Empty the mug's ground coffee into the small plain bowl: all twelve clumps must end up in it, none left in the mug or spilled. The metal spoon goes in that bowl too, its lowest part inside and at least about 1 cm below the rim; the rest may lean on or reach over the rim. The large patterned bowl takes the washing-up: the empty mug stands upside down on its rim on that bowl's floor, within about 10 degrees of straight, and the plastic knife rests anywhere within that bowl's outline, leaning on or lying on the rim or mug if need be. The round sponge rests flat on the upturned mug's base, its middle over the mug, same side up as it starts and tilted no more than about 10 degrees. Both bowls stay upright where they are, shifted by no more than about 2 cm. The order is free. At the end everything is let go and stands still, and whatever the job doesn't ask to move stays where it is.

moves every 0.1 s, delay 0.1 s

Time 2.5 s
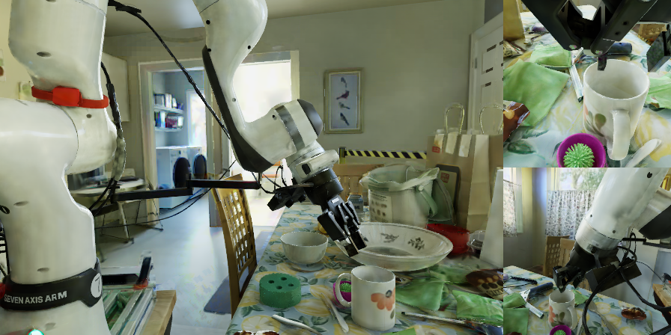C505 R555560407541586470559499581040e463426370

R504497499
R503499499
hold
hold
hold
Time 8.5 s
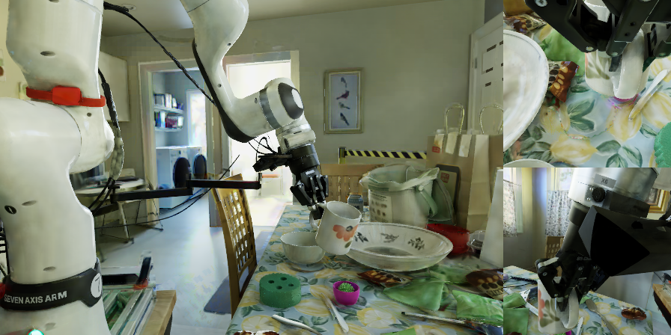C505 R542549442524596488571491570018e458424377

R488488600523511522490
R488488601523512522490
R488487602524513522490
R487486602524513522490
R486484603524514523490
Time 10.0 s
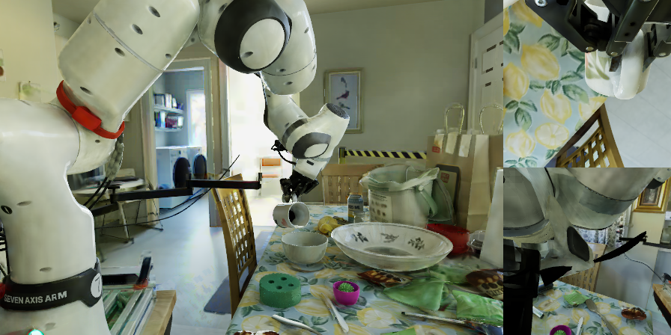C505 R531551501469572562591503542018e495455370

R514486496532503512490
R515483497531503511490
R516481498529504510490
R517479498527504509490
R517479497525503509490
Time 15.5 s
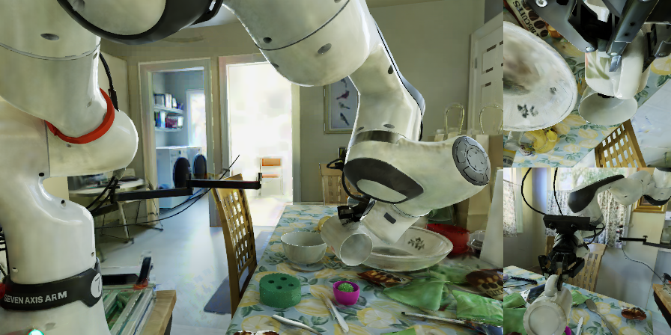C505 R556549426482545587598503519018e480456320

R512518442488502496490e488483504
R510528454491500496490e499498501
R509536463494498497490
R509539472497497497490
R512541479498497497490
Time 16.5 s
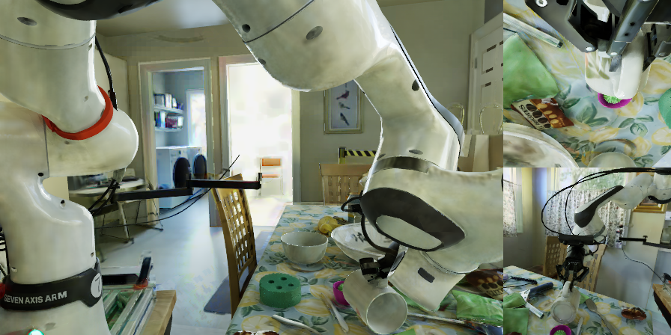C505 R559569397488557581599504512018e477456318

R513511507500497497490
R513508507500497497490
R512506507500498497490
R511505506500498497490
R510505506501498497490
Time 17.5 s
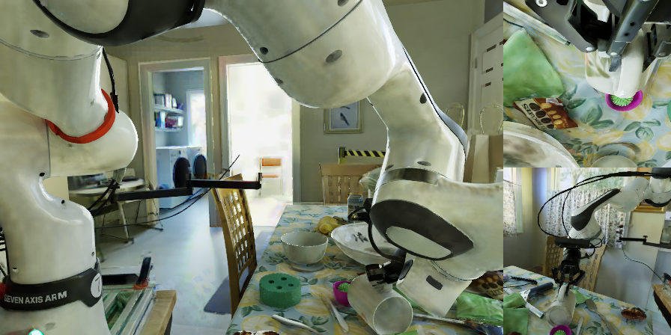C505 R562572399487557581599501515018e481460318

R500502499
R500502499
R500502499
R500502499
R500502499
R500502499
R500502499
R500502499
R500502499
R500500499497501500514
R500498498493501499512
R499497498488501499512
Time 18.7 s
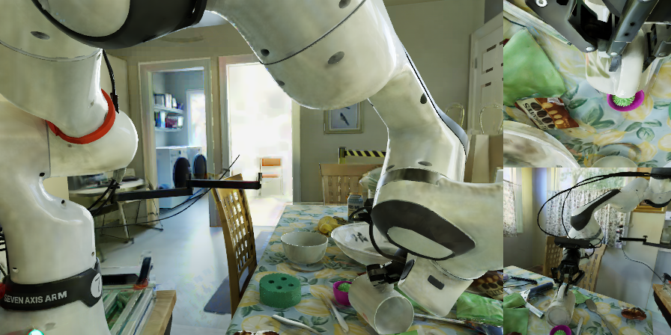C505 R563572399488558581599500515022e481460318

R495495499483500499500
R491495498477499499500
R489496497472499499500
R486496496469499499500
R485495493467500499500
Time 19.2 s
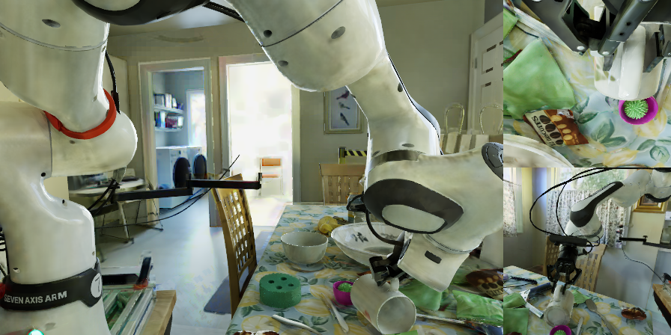C505 R566572400492572569599498514030e481454325

R485495491467500499500
R485495489467501498500
R486494487467501498500
R486494486468502497500
R487493486469502497500
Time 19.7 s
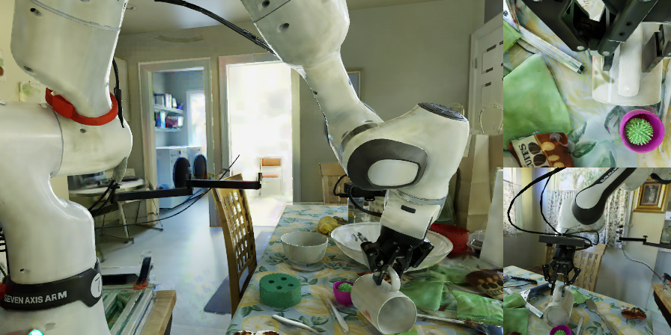C505 R566573401495592539599499517030e481442344

R487492486469502497500
R488492486470503497500
R489491486470503497500
R488491486470503497500
R489490485470504498500
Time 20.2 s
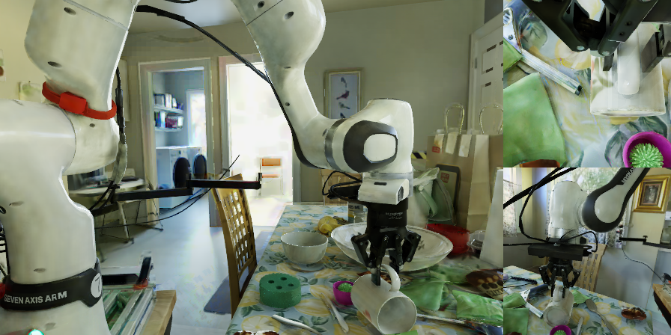C505 R565573400501600507598498518030e479436360

R491489485470504498500
R493489485470504498500
R495489486470504497500
R497490487470504497500
R499491489471504496500
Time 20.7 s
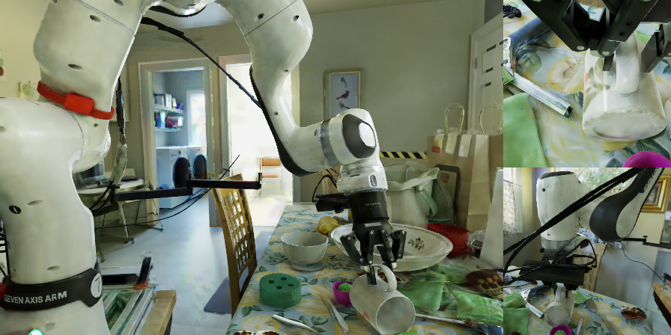C505 R563573398507595468598499518030e479437373

R500492490471504496500e508515537
R501492490471504496500e509519538
R501491491472504496500
R501493494474504496500
R501494496477504497500
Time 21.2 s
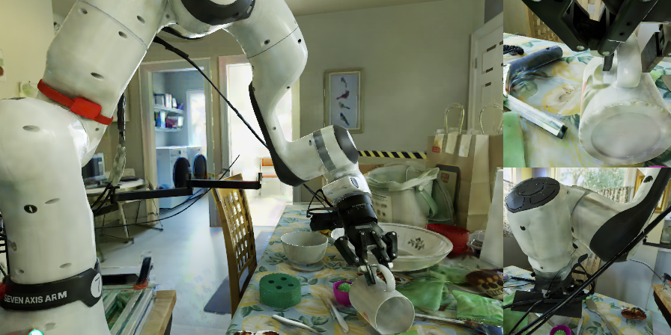C505 R562573397513578439598499519030e481442385

R500496498481505498500
R499497499484505498500
R499498498489504499500
R497497497493504500500
R497498496496504500500
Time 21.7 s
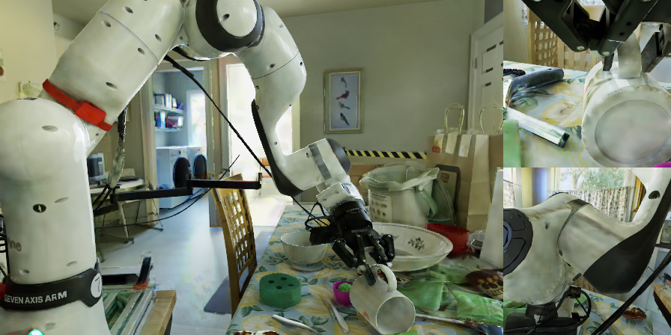C505 R563573398515564424598499518030e484449394

R497498496498504501500
R497498496498503501500
R497498496499503501500
R497498496499503501500
R497498496499503501500
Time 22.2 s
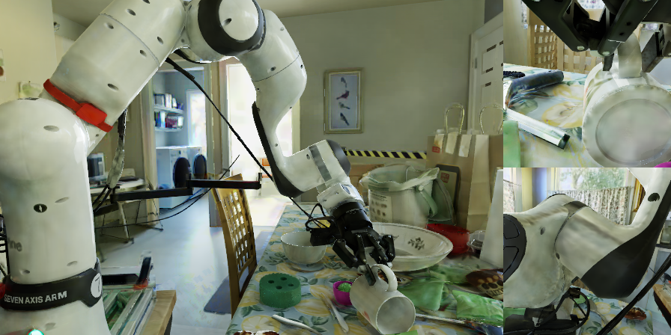C505 R563572398514562423598499518030e485450395

R496498497
R496498499
R496498501
R496498501
R496498501
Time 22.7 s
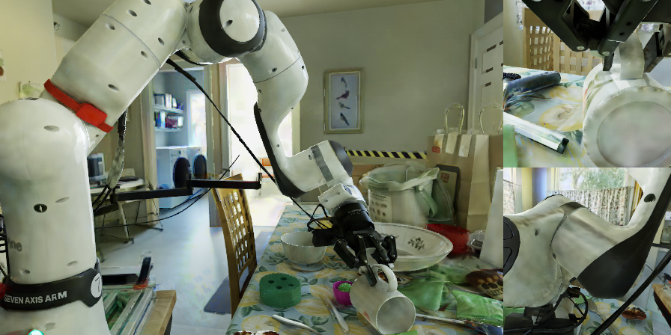C505 R563572397512562422599499515030e485451395

R497498501
R498499501
R499499501
hold
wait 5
R499499500501500500471
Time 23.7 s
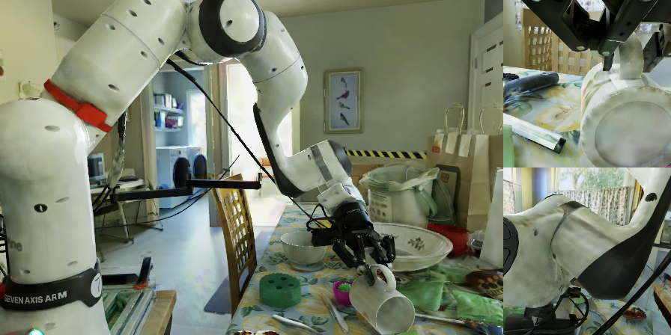C505 R562572397512561422599500515030e485451395

R499499500500500500470
R499499500500500500473
R500501499500499500483
R501501499500499500483
R501501499500499500483
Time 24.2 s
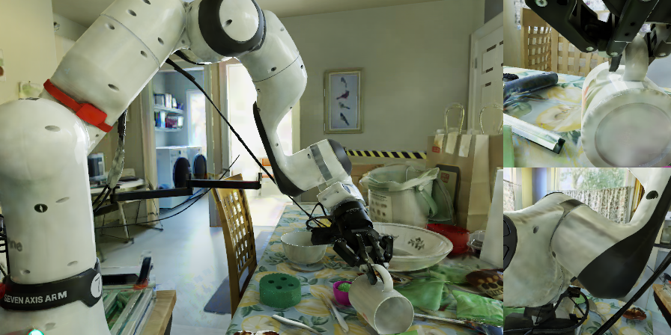C505 R562572397511562422599500515018e485450395

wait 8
R501493500503500500490
R502485502505500500490
R504466506510500501490
R506448511515501501490
R508435517521503501490
R510428522524504500490
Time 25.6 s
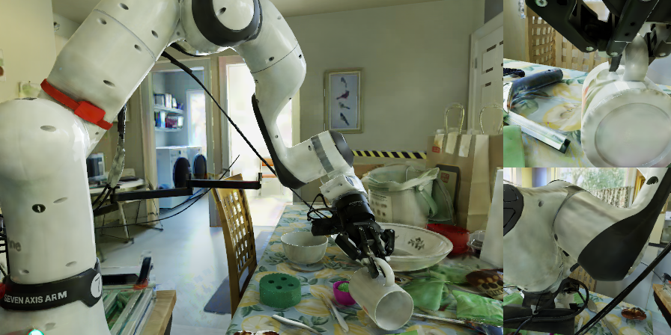C505 R564567399511569429599501516018e482446391

R512437528527506499490
R514449534529507499490
R517467542532509499490
R522480548534510498490
R527490553535511498490
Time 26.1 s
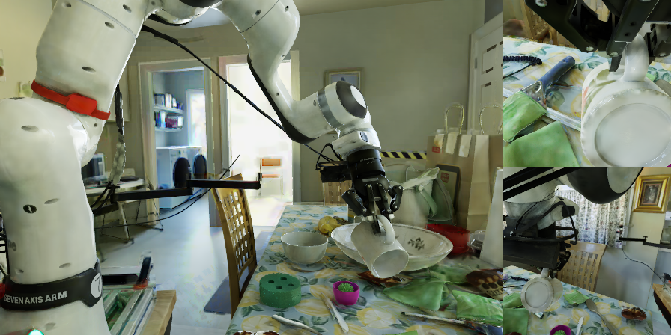C505 R569551411508590458599495509018e475436382

R531494556535512498490
R533496559536512498490
R536498561536513498490
R538499563537513498490
R539499563537513498490
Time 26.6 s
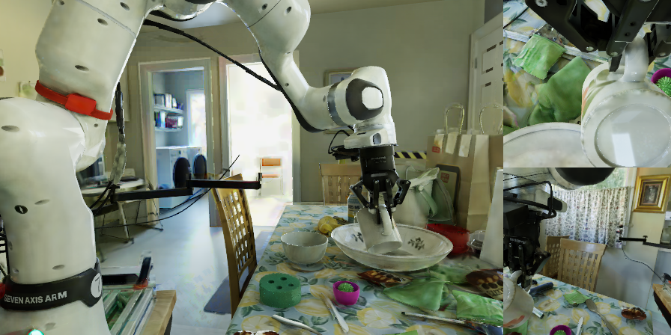C505 R577552431509600500599491493018e478437377

R540499564537513498490
R540498564538513499490
R539501560535511499490
R538504556533510499490e534540490
R535513549527509500490e534544496
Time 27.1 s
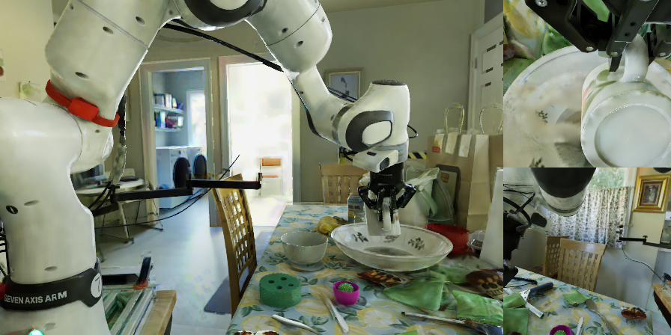C505 R587555451515590540597494477018e487445372

R533521545522508500490
R529531540516506501490
R527539536512504501490
R526541531508504501490
R526539528507503501490
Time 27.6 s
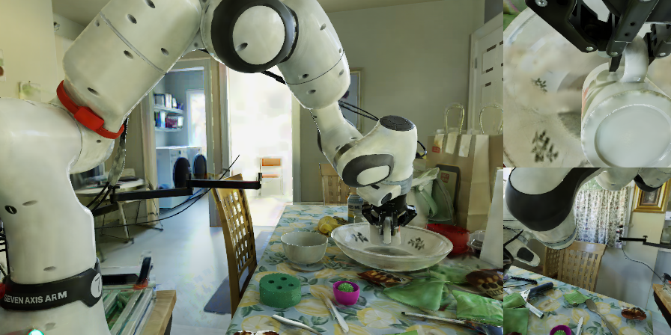C505 R592569462518581555596499471018e497459372

R524529523505503500490
R522519518504503500490
R520511513503503500490
R518506510503502500490
R515503509
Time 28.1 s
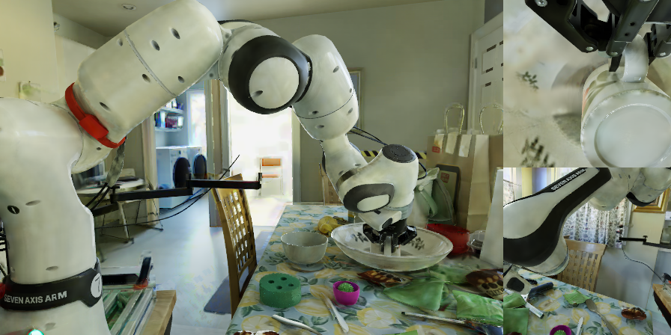C505 R595581467518580558595500470018e502471374

R513502508
R511502508
R510502508
R510502508
R510502508502502501490
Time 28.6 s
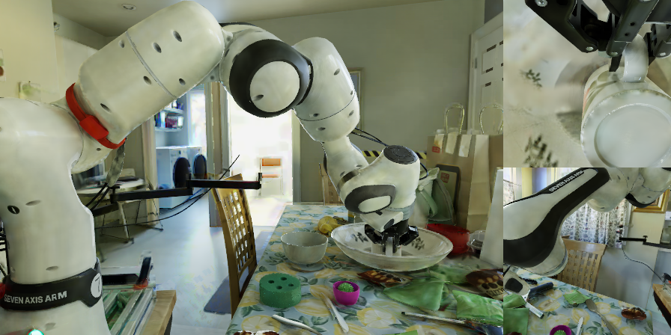C505 R596581467519579558595499470018e502472375

R509502507
R500500500500500500490
hold
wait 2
R500500500500500500523
R500500500500500500523
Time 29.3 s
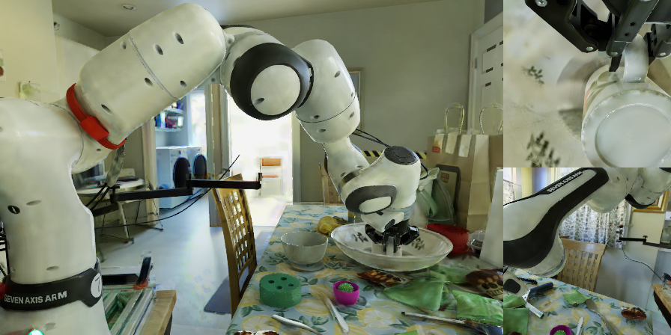C505 R597581468519579558595499470018e503472375

R500500500500500500523
R500499499500500500514
R501497499
R502497499
R502497499
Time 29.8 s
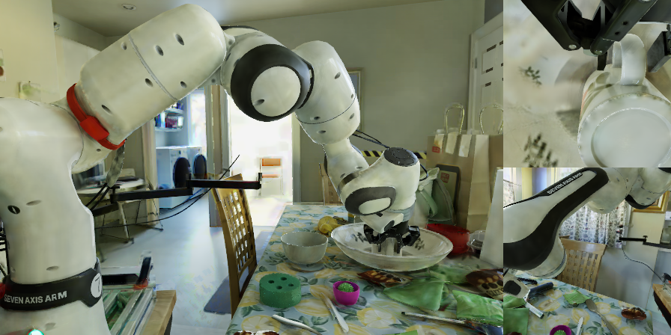C505 R597582468519579558595499470041e503473375

R501497499
R501497499
R501497499
R500497499
R500498499
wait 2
R497492494
R495485489
R489471477
R481461466498499502500
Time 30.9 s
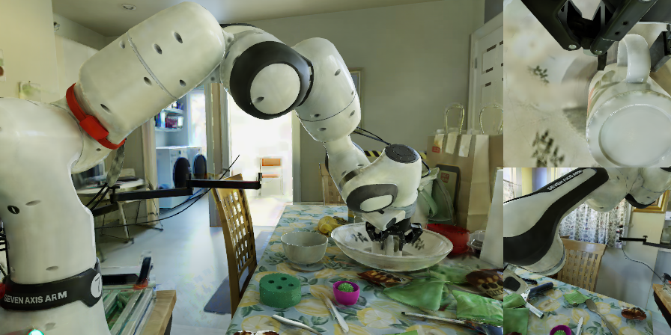C505 R598579467520578559595498470041e502470374

R469457455494497503500
R458458449491494504500
R444463443485491506500
R434467439481489507500
R427474433478487507500
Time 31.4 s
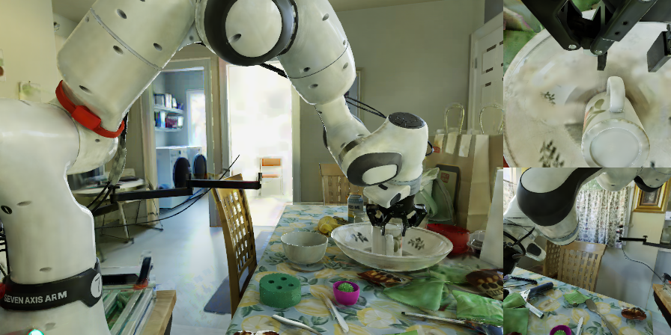C505 R591564452516583554597498475041e494454366

R425480428475487506500
R425492424474487505500
R425501423474487504500
R427513425474487503500
R430522428475487502500e456469513
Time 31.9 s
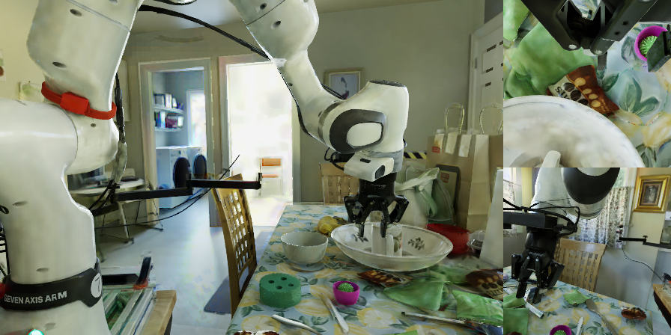C505 R568560428504595530600499492041e477435365

R436525435477488501500
R442525442480489501500
R456518457485491500500
R468512468488494499500
R482505482493497498500
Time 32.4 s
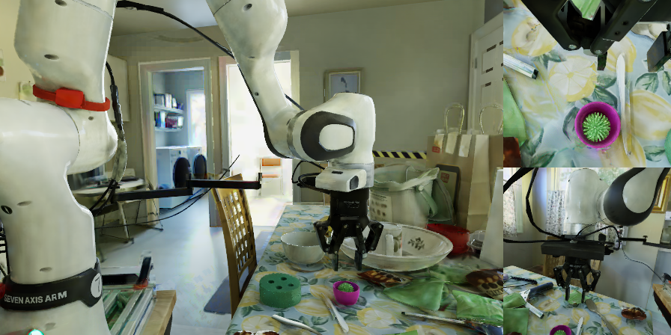C505 R547570406497600505600502507041e467428367

R491501493496498497500
R497498499498499497500
R499497500
R500498500
R501498500
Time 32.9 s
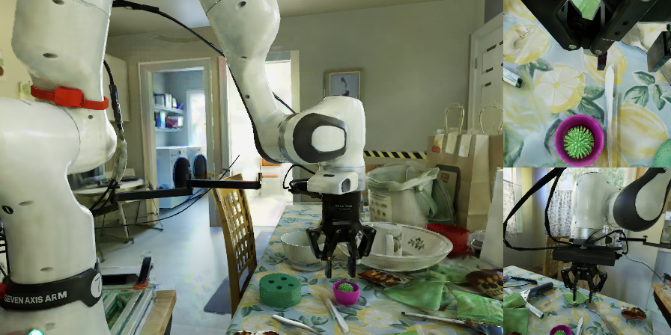C505 R544571403498600501599502510041e465427368

hold
hold
hold
hold
hold
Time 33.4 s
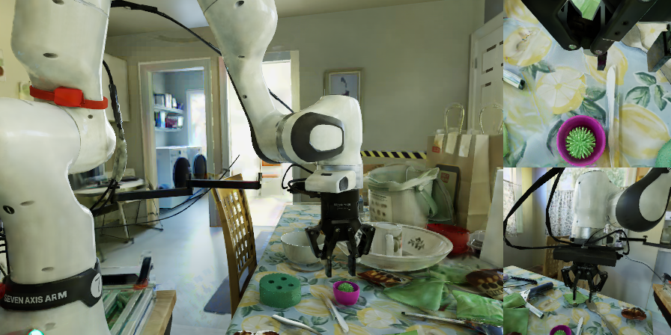C505 R544570403500600500600500510041e464426369

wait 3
R500508504500501500495
R499515508500502500495
R499530513501503501500
R499543517501503501500
R500552515501502502500
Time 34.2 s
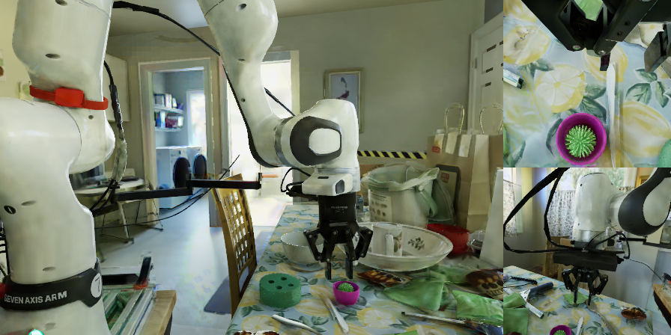C505 R543573404501600499600499508036e466428369

R502556512
R505548508
R509540506
R510530504
R510524504
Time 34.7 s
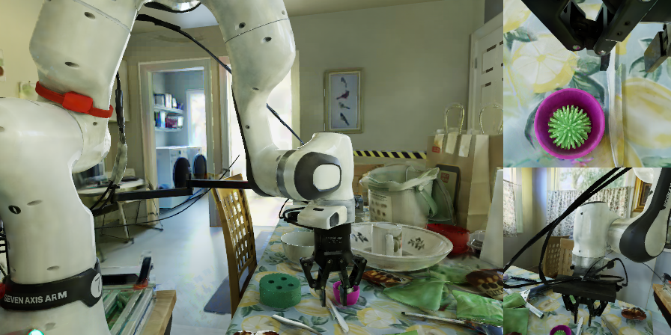C505 R541589406500600500600500507036e477435371

R508517504
R507512505
R507509504
R507507504
R506507503
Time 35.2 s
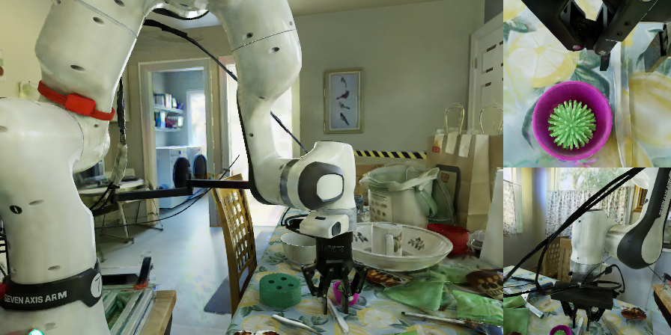C505 R542592407500600500600500507036e480437371

R506507503
R505507503
R503506502
R502503501
hold
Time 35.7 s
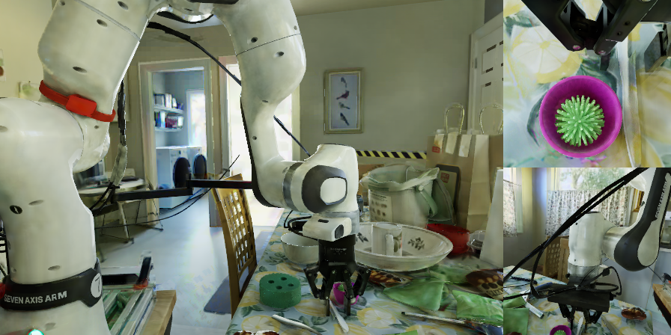C505 R543594407499600500600501506036e481439371

hold
R498499499
R498499499
R498499499
R498499499
R498499499
R498499499
R498499499
R498499499
R498499499500501500465
R498499499500501500465
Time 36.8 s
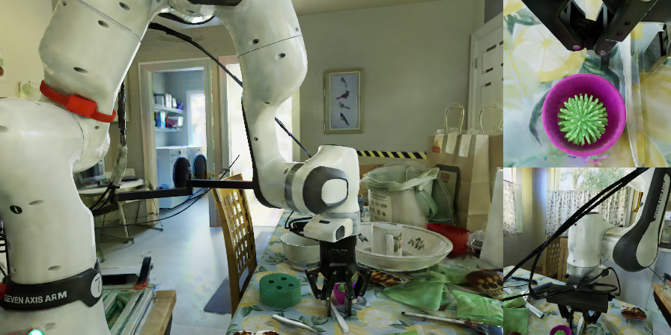C505 R544594408499600500600501506034e482439371

R498499499500500500468
R497500499500500500478
R497500499500500500483
R497500499500500500483
R497500499500500500483
R498500499
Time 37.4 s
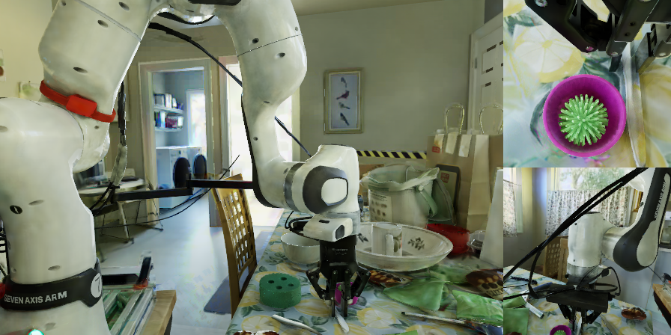C505 R544594408500600500600500506018e482439371

hold
hold
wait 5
R497492500
R494484500
R494466500
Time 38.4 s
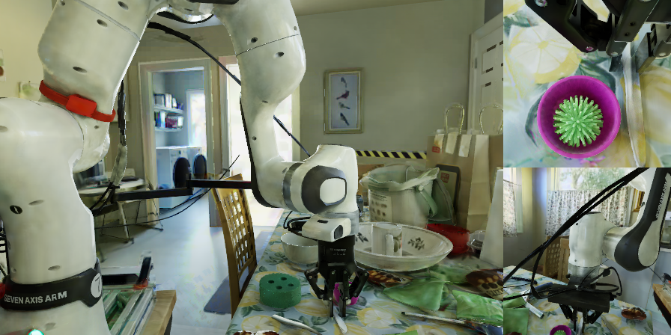C505 R542594407499600500600501506018e480438371

R496448501
R498431502
R498420501
R500424506
R501434512500498500490
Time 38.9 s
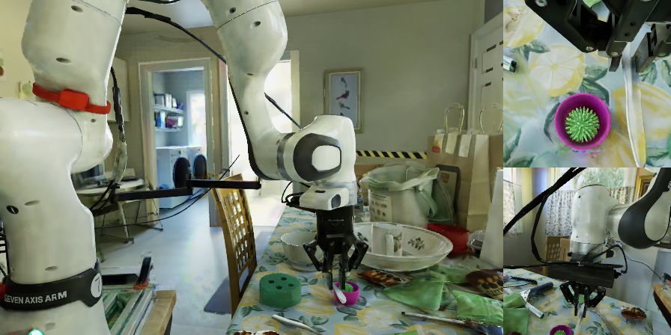C505 R543576408501600500600499504018e470430370

R506451524501498499490
R511464534501498499490
R520479550502499499490
R529488564502500498490
R537496577502500497490
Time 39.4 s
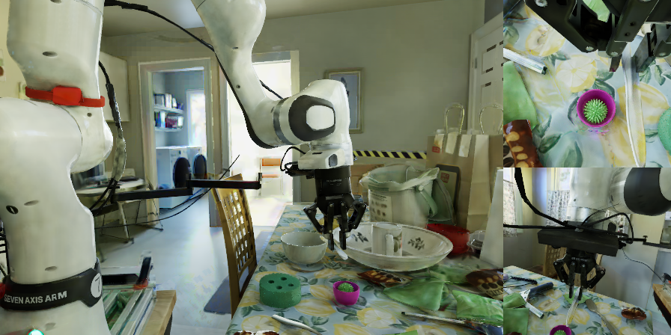C505 R547560417506600500600494506018e461425373

R543503583501500497490
R547508585501500497490
R550510585501501496490
R552510582501501496490
R551510580500501496490
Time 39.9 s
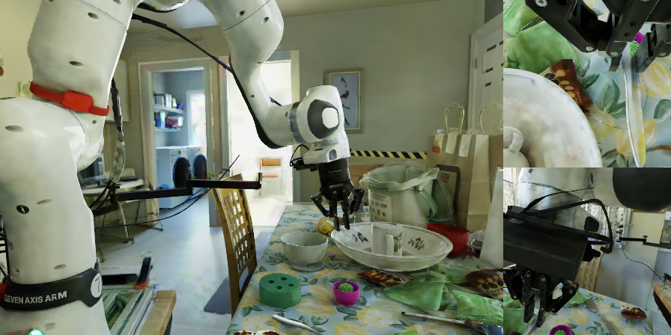C505 R558559446515599501599485507018e472433381

R547513570500501497490e537549541
R543516560500501497490e532548539
R538526546
R534533535
R531545522
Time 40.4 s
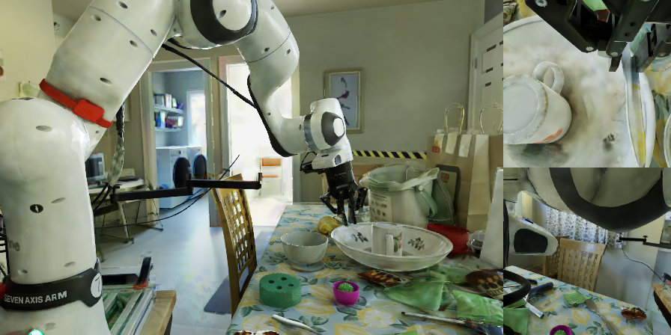C505 R570563469520598502598480507018e482446393

R529554514
R525553510
R522548510
R519536511
R517526511
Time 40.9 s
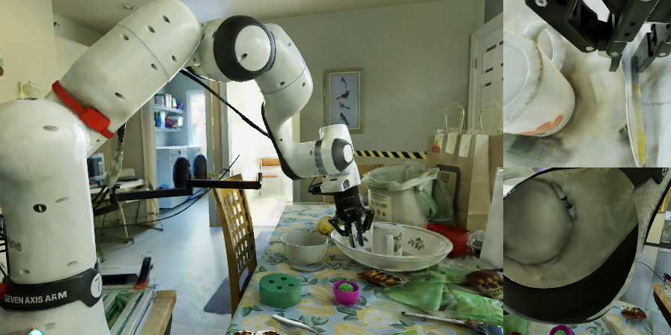C505 R575581471519598500598481507018e489459398

R514515510
R512507509
R509504508
R508503507
R508503507
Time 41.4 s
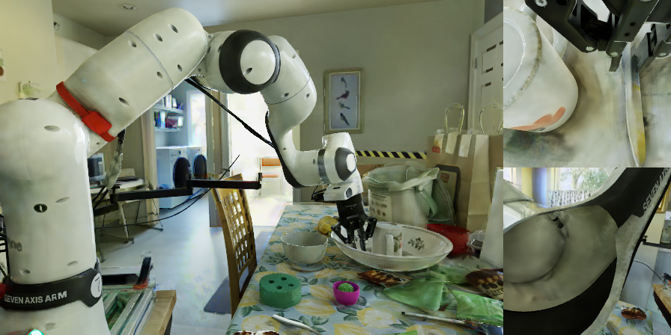C505 R577585472519598500598481507018e491464400

R507503506
R505503504
R502502503
hold
hold
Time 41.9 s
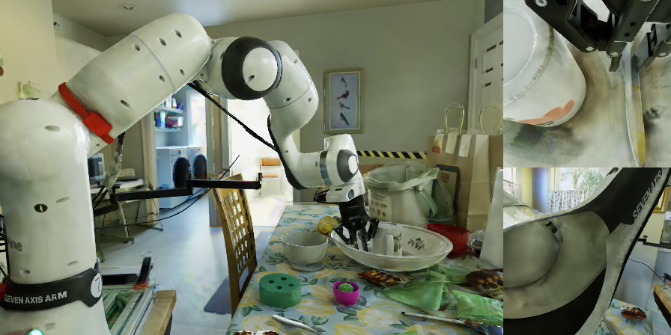C505 R580586473520598501598480506018e492466401

R498499500
R498499499
R498499499
R498499499
R498499499
R498499499
R498499499
R498499499
R498499499500500500514
R498499498500500500512
R498499498500500500512
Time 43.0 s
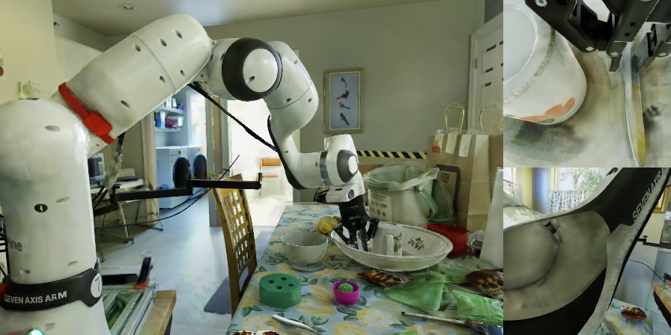C505 R580586474520598502598480506022e492467401

R498499498
R498499498
R498499498
R499499498
R499498499
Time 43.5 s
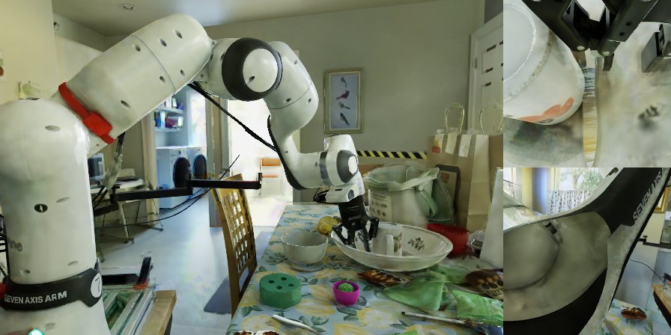C505 R579587474520598501598480506030e492467401

R500498499
hold
hold
hold
hold
